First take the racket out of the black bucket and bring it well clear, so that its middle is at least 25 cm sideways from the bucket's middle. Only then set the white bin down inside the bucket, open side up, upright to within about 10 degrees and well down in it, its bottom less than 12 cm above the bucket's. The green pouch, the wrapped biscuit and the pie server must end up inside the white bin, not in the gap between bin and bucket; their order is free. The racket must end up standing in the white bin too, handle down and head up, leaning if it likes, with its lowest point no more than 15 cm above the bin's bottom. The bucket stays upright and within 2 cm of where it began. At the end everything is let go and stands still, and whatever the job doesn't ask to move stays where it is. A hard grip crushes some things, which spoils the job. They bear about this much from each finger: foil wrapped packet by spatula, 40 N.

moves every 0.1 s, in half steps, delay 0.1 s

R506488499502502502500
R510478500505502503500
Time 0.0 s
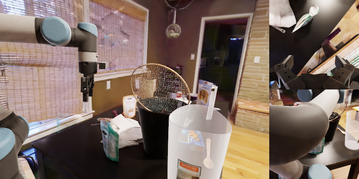C513 R449549411498600498506498400085

R526448498509508509500
R540420498514510514500
R560382497521516521500
R574350497526520526500
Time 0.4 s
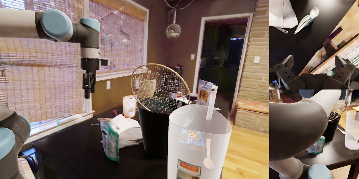C513 R453542411495600502503502400085

R594330494531524530500
R608320493535528533500
R630326492540530536491
R648336489542532538491
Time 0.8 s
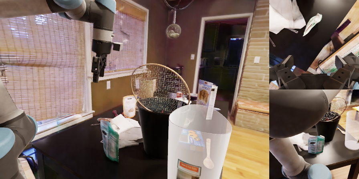C513 R464522411483597516491515402085

R670358488545534540480
R686378487545534540480
R700408485545534540472
R710432484545534540476
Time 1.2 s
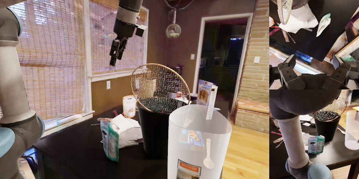C513 R482506410473590534477528407073

R696454486540532536473
R682470486535528533478
R644482488528522526482
R610490491521516521488
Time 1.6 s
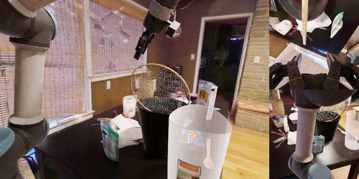C513 R508499408466577554458539418047

R570496493514510514493
R542500496507506509500
R522502497505504505500
R512502498
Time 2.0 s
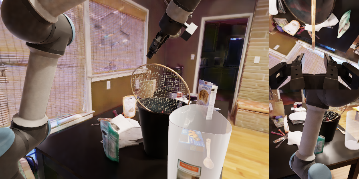C513 R516498408464572560453541422040

R506504499
R502504500
hold
hold
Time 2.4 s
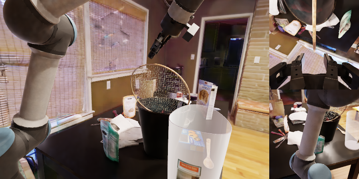C513 R517498407464571561452541423040

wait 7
R503512506
R506524511
R510552525498498498500
R514576536
R514578538
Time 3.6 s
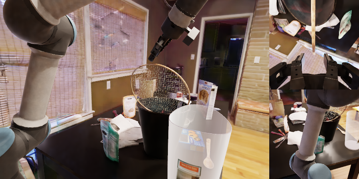C513 R518502408464571560452541423040

R514574536
R508552527500500498460
R505532517500500500460
R502516510500500500460
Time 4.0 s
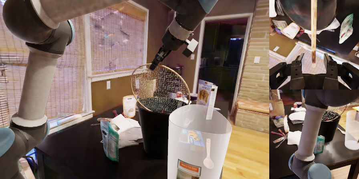C513 R519511413464571560453541422040

R501506506
R501500504500500500469
R500498502500500500483
R500498502500500500493
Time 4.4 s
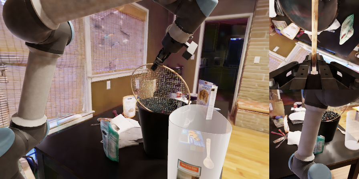C513 R519512413463571560453541422008

R500498502500500500493
R500498500500500500493
R497486496
R495472491
R484436476
R474402464500502498493
R448364462497504496493
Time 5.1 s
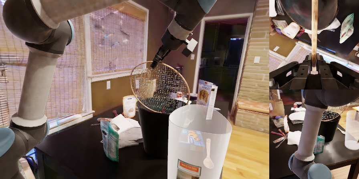C513 R518507412464571560453541422008

R425336463497506492493
R394324484496510486493
R371320504493514483493
R352324527493518479493
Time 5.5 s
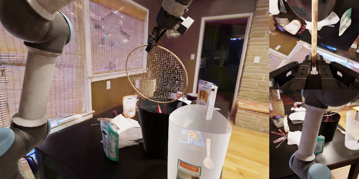C513 R511491409467573560452541423008

R340330541492522477493
R334334554490522475493
R331338561490524475493
R325350572486520472493
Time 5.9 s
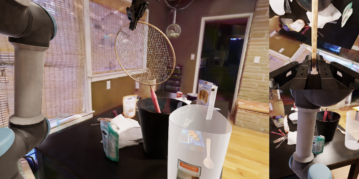C513 R491467414480578559449543426008

R320362580479516471493
R312392590469508468493
R302418595458500466493
R298466596446490464493
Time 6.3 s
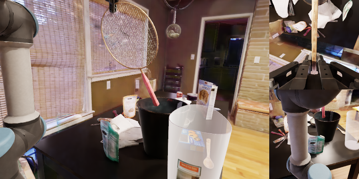C513 R469452425493585551450541424008

R294502593436482463493
R297542586430478464493
R300568580428476467493
R307594576426476469493
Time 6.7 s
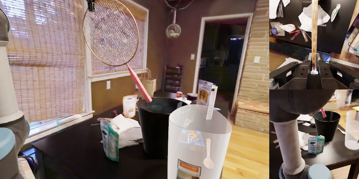C513 R444454436502597526461524411008

R313612573425476471493
R325630574423478475493
R335646574424480479493
R348660576423484486493
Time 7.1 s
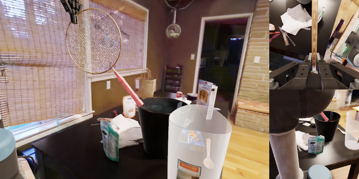C513 R425466444509600499470502405008

R358672579424486490493
R375682580424492496493
R388690584425496497493
R401698580427500501493
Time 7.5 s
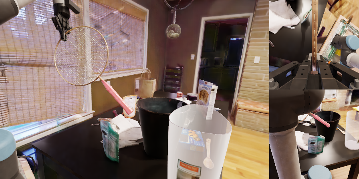C513 R408486454514594469475473407008

R409704577430502503493
R416712570432502504493
R420716561432504504493
R425720552434502504493
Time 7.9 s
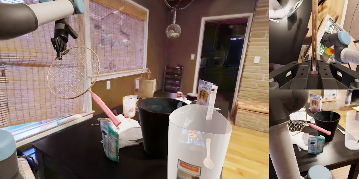C513 R395513465512579440475444421008

R428724544436502506493
R433726537438500506493
R434728532438498508493
R438730528441496509493
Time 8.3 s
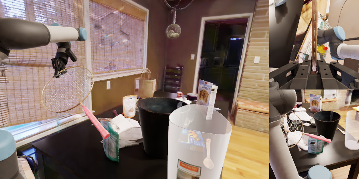C513 R386540470510561422476425438008

R439730526441494509493
R439732522443492511493
R441732521443490513493
R440732519444486515493
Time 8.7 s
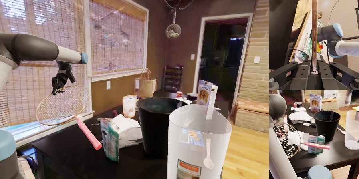C513 R380564474510544411480413455008

R440732519444484517493
R440730515442482519493
R439730513443482521493
R442718507445482521493
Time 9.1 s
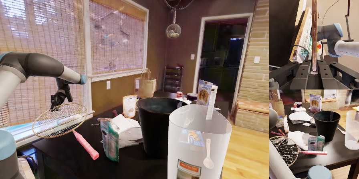C513 R372595477515520403489403478008

R444708503446482520493
R459676498460486514493
R473646496471490511493
R485608496483494507493
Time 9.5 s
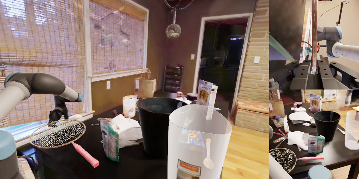C513 R366616477520504402496400495008

R493576497490498504493
R498548498
R500528498
R502516500
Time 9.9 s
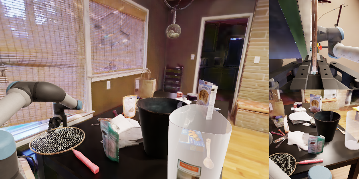C513 R365626477521499402498400501008

R502508500
R502506500
R502504500
hold
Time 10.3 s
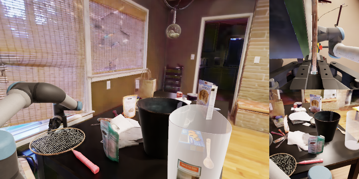C513 R365627477521499402498400501008

hold
hold
R502500500500500500529
R502500502500500500529
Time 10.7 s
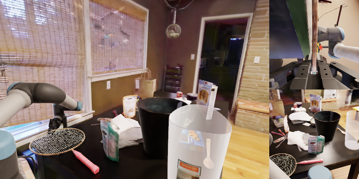C513 R365628477521498402498400501008

R500500502500500500529
R500500502500500500529
R491500505500500500524
R481502509500500500509
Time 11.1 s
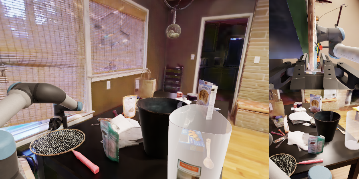C513 R365628477521499402499400501036

R460504518
R440504528
R438504528
R439504526
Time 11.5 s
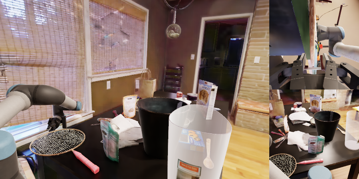C513 R361628479521499402499400501036

R456502517
R471502511
R483500505
R490500502
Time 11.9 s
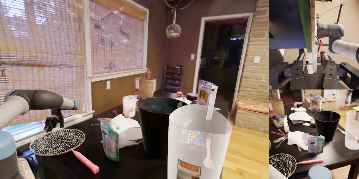C513 R356629482521499402499400501036

R494500499
R496500499
R496500499
hold
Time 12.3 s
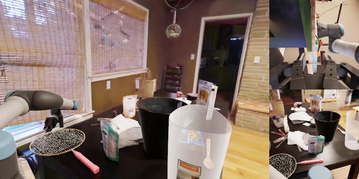C513 R355629482521499402499400501036

hold
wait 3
R507486505503500504500
R512474510505500505500
R533438519510502511500
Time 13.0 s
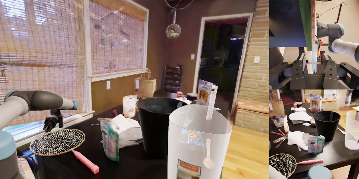C513 R355629482521499402499400501036

R553404526517504516500
R589374515524512508500
R621352497528520500500
R651350467530530483500
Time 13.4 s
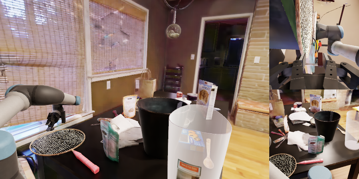C513 R362617484518506402504400494036

R671356439532538469500
R682364419530546457500
R688370404529550451500
R691374398530552447500
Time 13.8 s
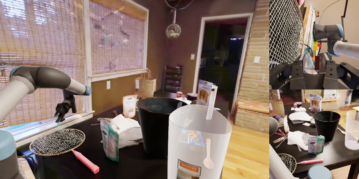C513 R382600478504517402489402483036

R692376393530554445500
R691380389530554445500
R691382387530554445500
R690384384532554446500
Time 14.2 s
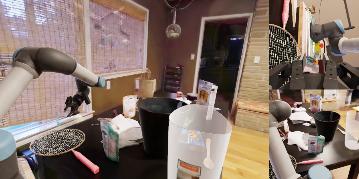C513 R405586465488530405464410476036

R690386382532554446500
R690390380534556446500
R691390377536556446500
R691394375536556446500
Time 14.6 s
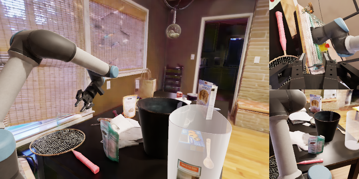C513 R428573452475546415440424476036

R691394373538556448500
R688396370538556448500
R688398368540556447500
R688398368540556447500
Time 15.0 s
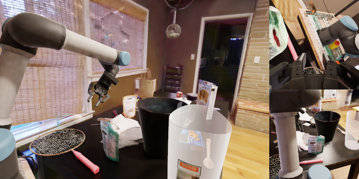C513 R448562439470562428423439480036

R688398366540556447500
R690398365540556447500
R690398365540556447500
R691400363540556447500
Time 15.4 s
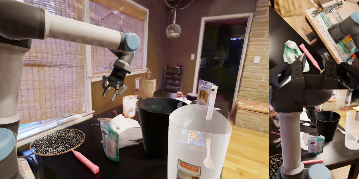C513 R474549422471581450408462493036

R691402363542554447500
R695420359542554447500
R696436354542554447500
R697466350540554447500
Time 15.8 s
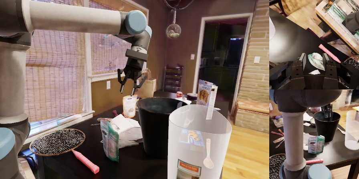C513 R497539406480594471402482511036

R697492346540554447500
R678514355535548452500
R661532364532542459500
R625532392523532468500
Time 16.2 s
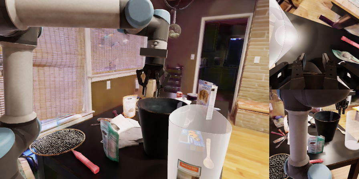C513 R518538391494599488404497528036

R594530417518524475500
R560522444512516484500
R535514466507510491500
R517508481503506495500
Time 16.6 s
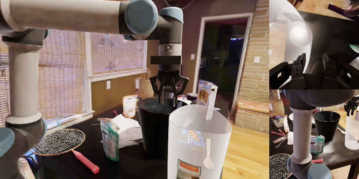C513 R530542380504600496408505539036

R508504489
R503502493
R501502496
hold
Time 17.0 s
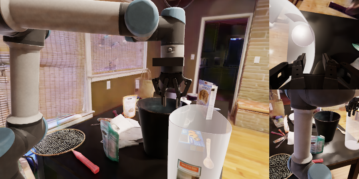C513 R532542379505600497409506540036

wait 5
R500514500
R500528498
R501560496
R501588494
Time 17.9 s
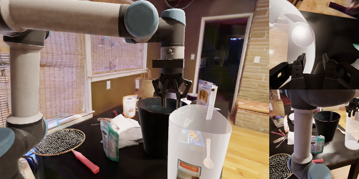C513 R532545378505600497409506541036

R503594493
R503590493
R501566496
R501542496
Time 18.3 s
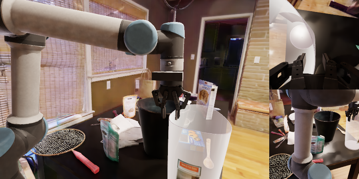C513 R532555378506600497409506541036

R500524498500498500464
R500512498500498500464
R500506500500498500464
hold
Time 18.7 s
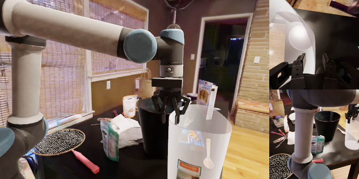C513 R532558377506600497409506541031

R500502500500498500473
R500500500500498500487
hold
hold
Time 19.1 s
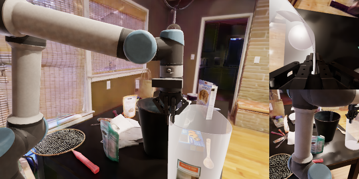C513 R532558377506600497409506540004

R500486500
R500470500
R498430500
R498390498500498498496
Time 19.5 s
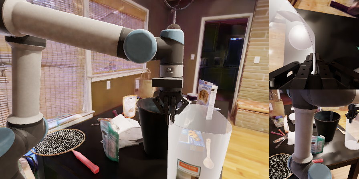C513 R532557377505600497408506540005

R490342498499492496496
R483304495499486492496
R474280492498480490496
R468264491498478488496
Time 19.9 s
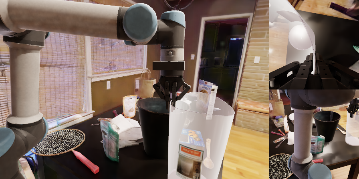C513 R531539377506600497407507536005

R464256489498474488496
R462254490498474486496
R456258505498470486496
R452264520498466486496
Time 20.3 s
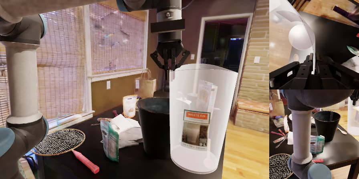C513 R528514376510599498404511527005

R448302569498460488496
R442340612498452490496
R440394661499446494496
R439436694499442496496
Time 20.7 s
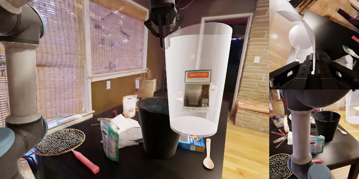C513 R522489384516599499402516509005

R438464716498440498496
R438482726498440498496
R443504717498444500496
R449522706498448500496
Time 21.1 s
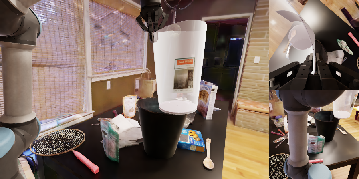C513 R515485410516599503403516484005

R470572662499460504496
R489616625497472509496
R507662586498482510496
R519694558496490513496
